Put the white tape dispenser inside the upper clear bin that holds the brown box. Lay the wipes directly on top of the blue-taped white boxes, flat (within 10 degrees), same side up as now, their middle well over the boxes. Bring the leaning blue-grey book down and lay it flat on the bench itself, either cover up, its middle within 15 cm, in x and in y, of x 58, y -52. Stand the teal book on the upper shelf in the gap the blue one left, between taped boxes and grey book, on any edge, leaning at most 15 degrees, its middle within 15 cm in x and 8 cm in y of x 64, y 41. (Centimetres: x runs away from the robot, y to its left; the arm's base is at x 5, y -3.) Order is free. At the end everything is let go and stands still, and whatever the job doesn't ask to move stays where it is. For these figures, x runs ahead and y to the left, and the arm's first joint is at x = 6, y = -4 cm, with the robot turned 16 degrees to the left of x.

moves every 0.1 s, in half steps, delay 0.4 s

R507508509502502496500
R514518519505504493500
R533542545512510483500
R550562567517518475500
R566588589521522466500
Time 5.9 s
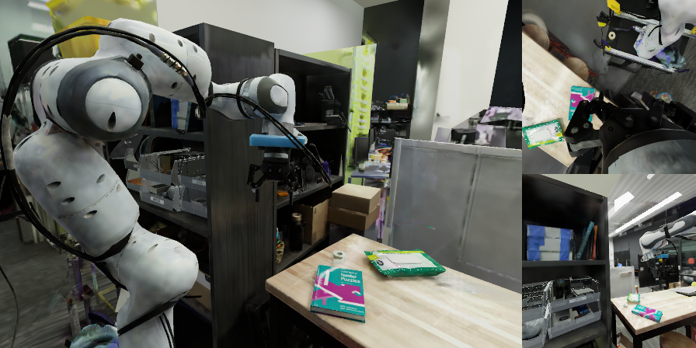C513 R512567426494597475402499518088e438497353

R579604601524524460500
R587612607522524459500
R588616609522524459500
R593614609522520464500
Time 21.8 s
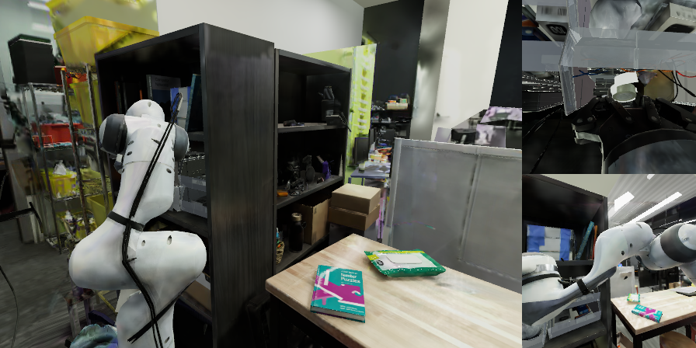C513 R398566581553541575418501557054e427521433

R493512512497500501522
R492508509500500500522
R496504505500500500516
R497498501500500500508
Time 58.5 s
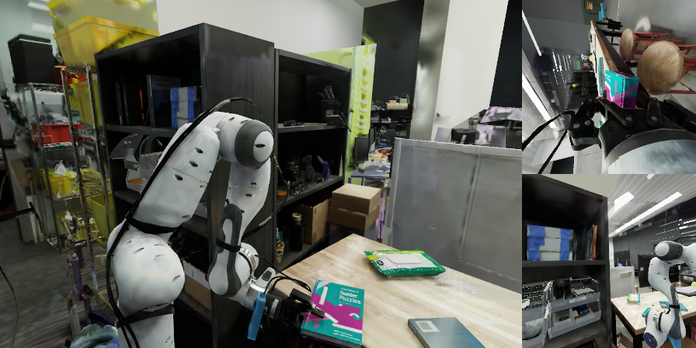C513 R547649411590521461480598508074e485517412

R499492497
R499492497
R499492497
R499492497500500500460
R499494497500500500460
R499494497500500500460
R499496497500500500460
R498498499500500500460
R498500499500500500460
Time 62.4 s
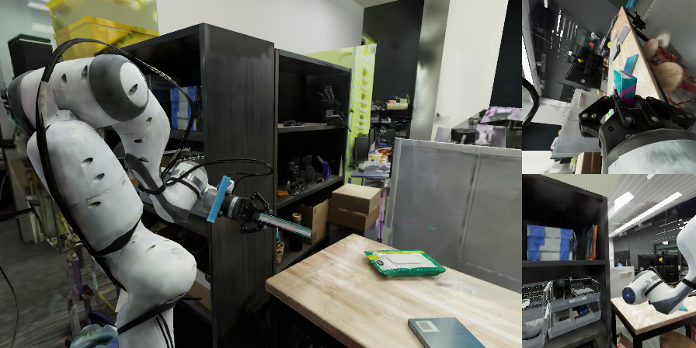C513 R512578442594523475469587461025e427498361

R373308483462480492490
R370316479462478492490
R365322479459478493490
R365326479459476493490
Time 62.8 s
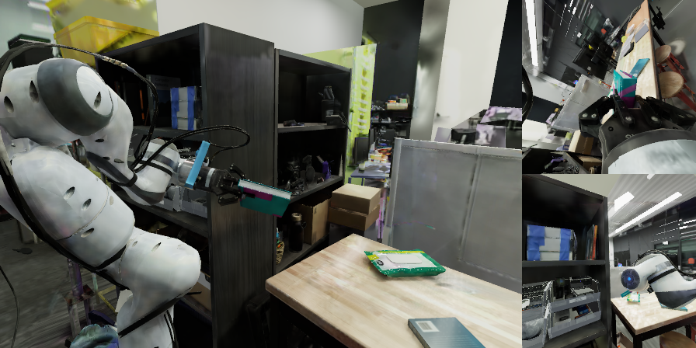C513 R495556447597521488476577440025e423504342

R366332488459474493490
R367334495459472493490
R372338509460470492490
R375340518462470492490
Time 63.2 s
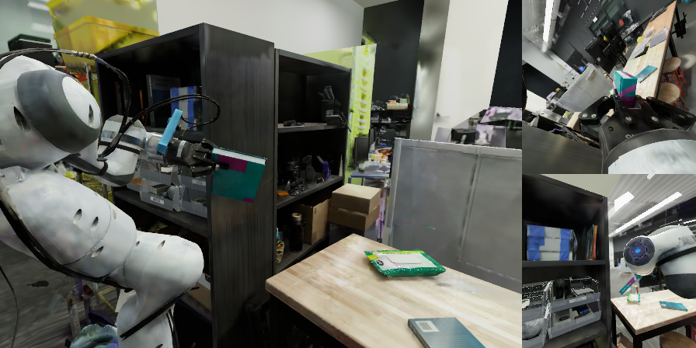C513 R475536449598520502489562422025e425509331

R381342534462468492490
R386344547462466492490
R393344561464464493490
R397344573466460492490
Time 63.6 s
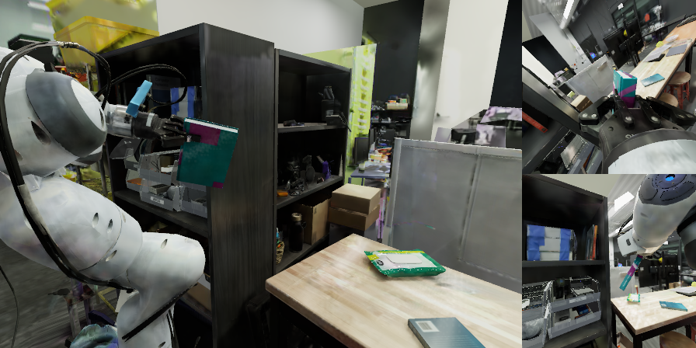C513 R454516453596520521510545411025e429510328

R401340584469456491490
R405340590470454489490
R410340594472452488490
R413340596475450487490
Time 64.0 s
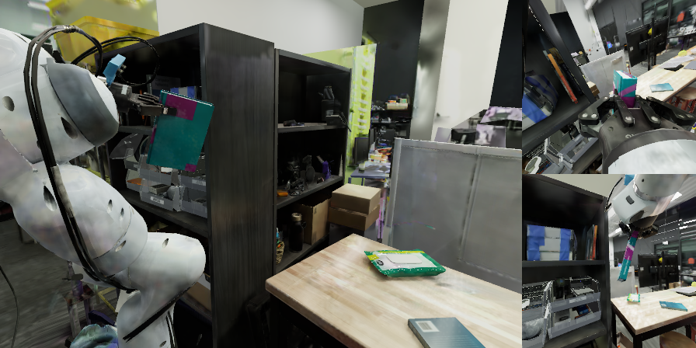C513 R438500460590523537529529409025e431507332

R427350590477454488490
R436360584481458490490
R458388567484470491490
R474412552490478493490
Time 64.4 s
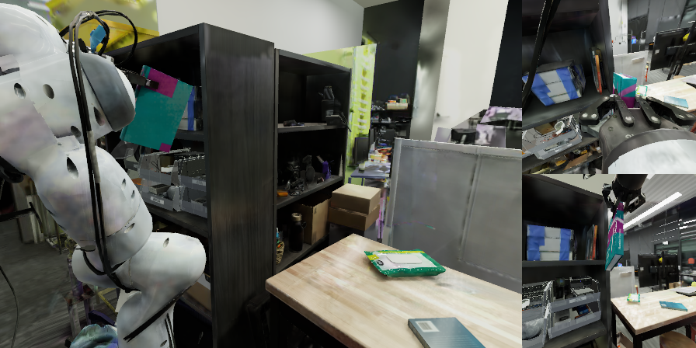C513 R419479475576526560559511420025e433501343

R494440534493490495490
R507458520
R514468508
R518472503
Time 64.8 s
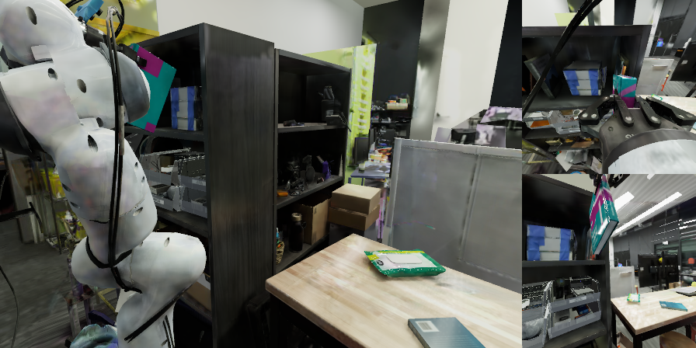C513 R408464485562529573575502434025e434498352

R520472500501506498490
R520478500501506498490
R516486498
R510496498
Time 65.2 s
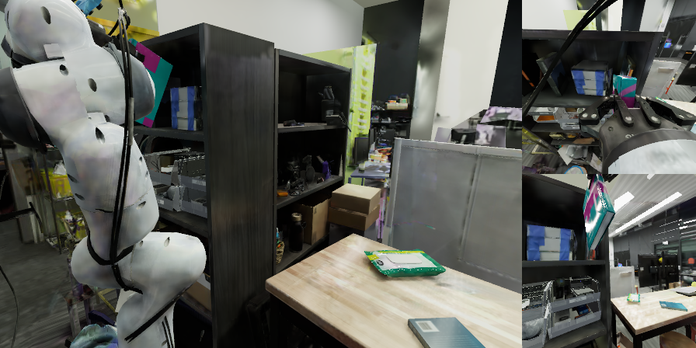C513 R406462487560530574578500437024e434497356

hold
R499504497
R499502497
hold
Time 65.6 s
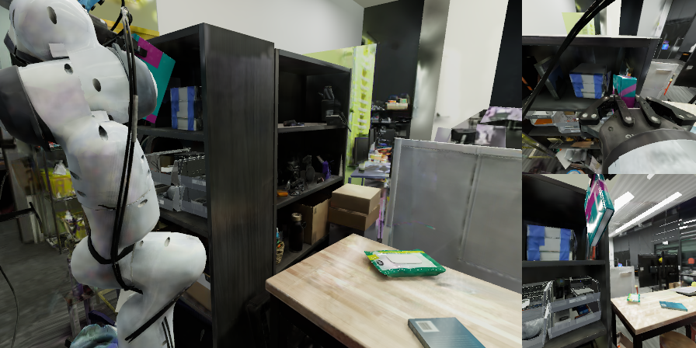C513 R409459488562529573576500435024e435497357

hold
hold
R507500505
R513500514
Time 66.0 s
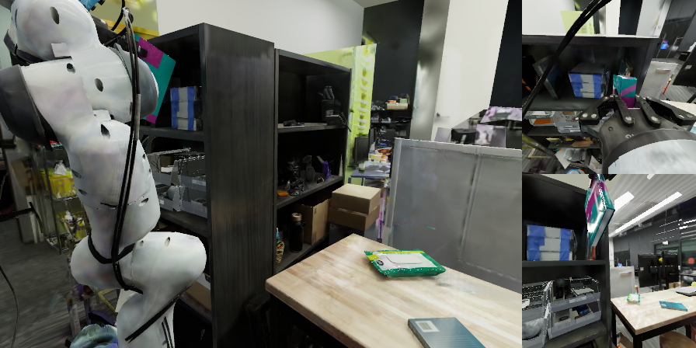C513 R409459488562529573576500435024e435496358

R533502536503500497490
R548502555506500496490
R566502580507498494490
R577506596509498493490
R584508603510498491490
R586510604510498491490
R583510601512498492490
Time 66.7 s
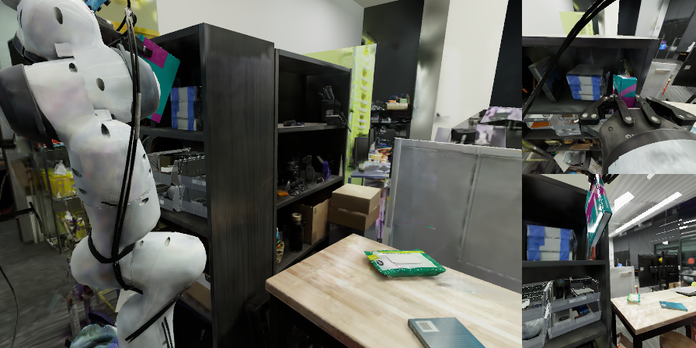C513 R414458493563528573576500435024e435496360

R578510597512498492490
R571514589514498493490
R565518582513498495490
R557524575513496495490
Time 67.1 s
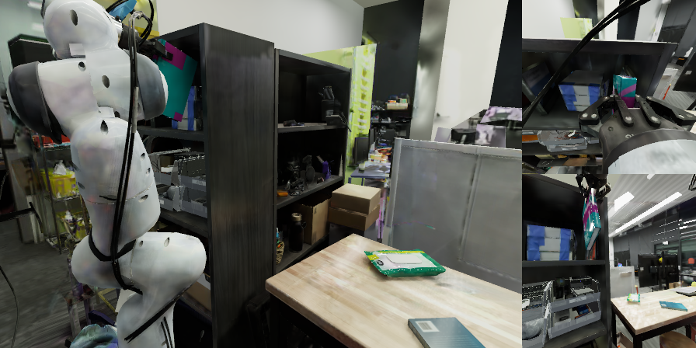C513 R428459508564523573575498434024e437495364

R552528568515496496490
R545532558515496496490
R540534550514496497490
R530538537512496498490
